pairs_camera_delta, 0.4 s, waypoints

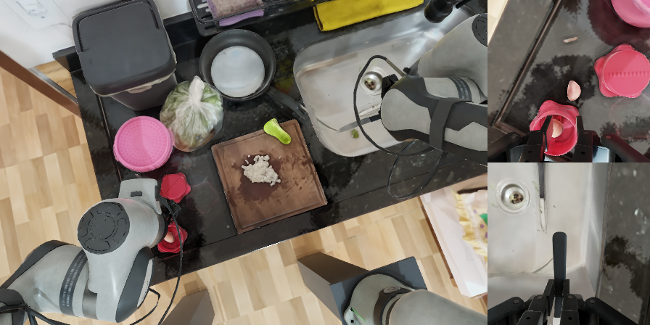R 346 -120 797, 0 18 98, 36 92 -17, 14. L -192 152 783, -1 17 99, 68 -73 13, 30. Camera 861, 0 -18 -98

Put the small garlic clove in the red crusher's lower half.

R: position x=+55 y=-29 z=+95 rotation rx=+0.1 ry=+0.4 rz=+3.1 grip=-14 | L: position x=-15 y=-24 z=+20 rotation rx=-0.4 ry=+1.3 rz=+1.3 grip=-1
